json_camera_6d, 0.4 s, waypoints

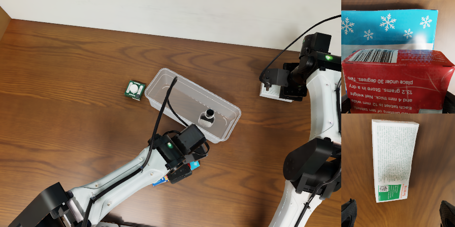R 405 -98 763, 20 8 98, 16 -99 5, 74. L 15 158 704, 11 30 95, 38 87 -32, 60. Camera 777, 1 -33 -94
{"right": {"position": [0.405, -0.098, 0.763], "rotation": [-0.966, -0.147, 0.211, 0.161, -0.986, 0.050], "gripper": 0.074}, "left": {"position": [0.015, 0.158, 0.704], "rotation": [0.916, -0.400, 0.015, 0.383, 0.867, -0.319], "gripper": 0.060}}

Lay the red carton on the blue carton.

{"right": {"position": [0.409, -0.085, 0.819], "rotation": [-0.943, 0.051, 0.330, 0.001, -0.987, 0.158], "gripper": 0.074}, "left": {"position": [0.006, 0.164, 0.715], "rotation": [0.908, -0.416, 0.056, 0.412, 0.858, -0.305], "gripper": 0.054}}
